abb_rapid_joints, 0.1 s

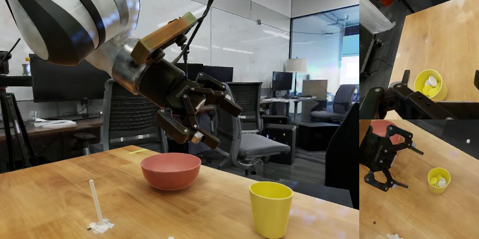R joints 4 11 -1 -135 -92 133 -8, 574 -104 206, 45 -71 -55, -86 -18 -47, 88. Camera 253 -354 280, 64 76 -14, 76 -65 -2
MoveAbsJ [3.9,10.8,-0.6,-135.0,-92.5,132.6,-7.7], vmax, fine, tool0;
g_MoveTo 87.7;

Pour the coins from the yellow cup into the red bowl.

MoveAbsJ [2.6,16.3,-2.1,-132.5,-108.0,136.9,-12.9], vmax, fine, tool0;
